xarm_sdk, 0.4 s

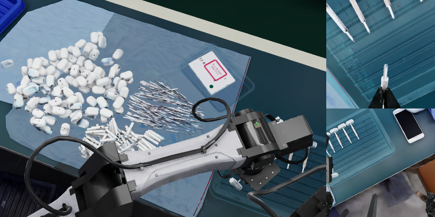R 219 -350 312, 42 -24 -88, -48 -88 1, 94. L 335 -224 68, 9 -14 -99, -50 -86 8, 4. Camera 66 -131 890, 38 15 -91, 37 -93 0
right.set_servo_cartesian([219.3, -349.7, 312.2, 179.4, -28.9, -28.2])
right.set_gripper_position(849)
left.set_servo_cartesian([334.5, -223.6, 68.1, 175.6, -8.6, -29.3])
left.set_gripper_position(38)

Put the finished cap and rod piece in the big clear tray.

right.set_servo_cartesian([219.3, -349.6, 312.1, 179.4, -29.0, -28.3])
right.set_gripper_position(850)
left.set_servo_cartesian([340.1, -230.8, 40.3, 175.9, -9.5, -29.5])
left.set_gripper_position(0)
